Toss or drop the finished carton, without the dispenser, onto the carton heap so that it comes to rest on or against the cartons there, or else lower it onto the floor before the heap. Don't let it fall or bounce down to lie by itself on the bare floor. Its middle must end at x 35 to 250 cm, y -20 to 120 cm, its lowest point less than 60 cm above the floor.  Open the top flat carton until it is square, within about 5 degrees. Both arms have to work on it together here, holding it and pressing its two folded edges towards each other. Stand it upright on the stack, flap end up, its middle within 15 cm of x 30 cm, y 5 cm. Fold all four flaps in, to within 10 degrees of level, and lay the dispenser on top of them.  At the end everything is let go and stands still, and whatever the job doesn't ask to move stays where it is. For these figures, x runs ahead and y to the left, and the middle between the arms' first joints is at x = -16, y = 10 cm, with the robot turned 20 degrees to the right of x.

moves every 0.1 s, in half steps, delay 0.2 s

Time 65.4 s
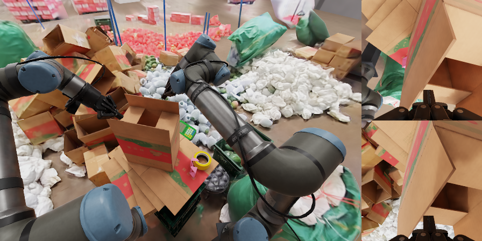C547 R481620398443582494510500400001 L438620362557582506490500600000

R504510518 L496508484
R501524512 L499522490
R502534514 L497530492
R501536512 L497530490
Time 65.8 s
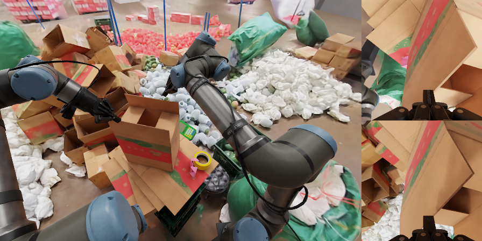C547 R482620402443582492514500401001 L437621358557581509485500599000

R503536512 L497530490
R503536512 L499530490
R503532512 L499528492
R500524496 L501518506
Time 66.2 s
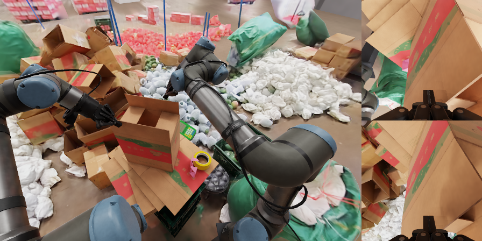C547 R483626404443582492514500401001 L437627357557581509485500599000

R496518482 L504508520
R492512471 L508504531
R494510470 L508502531
R494510470 L506504532
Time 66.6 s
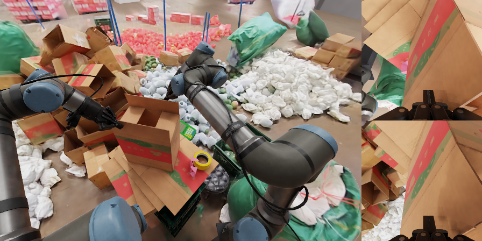C547 R482630403443582492514500401001 L437630358557581509485499599000

R494510470 L506502532
R492510471 L508504531
R495508474 L507502527
R495510476 L507506525
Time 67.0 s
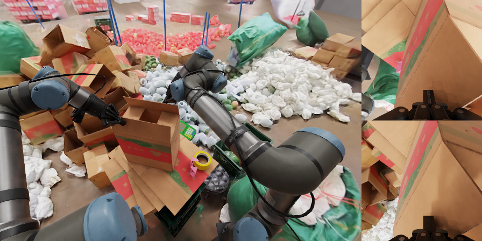C547 R481631398443582492514500401001 L439631364557581509485499599000

R495514476 L505510528
R493518475 L506514530
R495518474 L508514529
R496512480 L507510521
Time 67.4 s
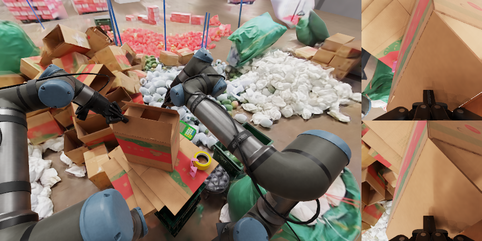C547 R480634393443582492514500401001 L440633370557581509485499599000

R498516482 L506514519
R496520482 L504518518
R496526480 L504524520
R496524480 L504524520
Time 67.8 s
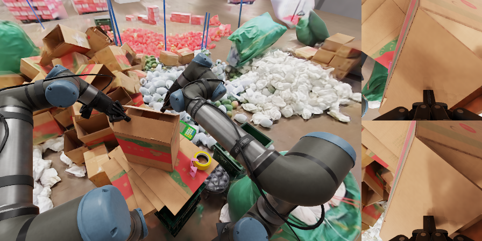C547 R479637389443582492514500401001 L441636374557581509485499599000

R498520486 L504520516
R499520488 L504522514
R499524490 L503526510
R499530488 L503530512
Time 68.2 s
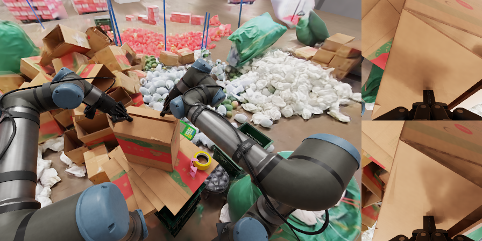C547 R479640387443582492514500401001 L442640377557581509485499599000

R499530490 L503530510
R497524492 L501524510
R505502495 L495502505
R512484497 L488482503
